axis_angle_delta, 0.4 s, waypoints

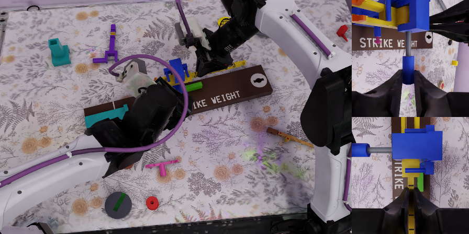R 380 -64 145, -14 71 -69, 98 20 1, 8. L 295 -21 156, 78 -38 -50, 13 -68 72, 15. Camera -47 19 813, 42 -2 -91, -7 -100 -1

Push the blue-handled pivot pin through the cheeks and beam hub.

right position: 0.0 -0.1 0.0; rotation: -0.97 -0.09 -0.24 0.2; gripper: 0.0
left position: 0.7 0.1 0.0; rotation: 0.43 -0.16 0.89 0.3; gripper: 0.0
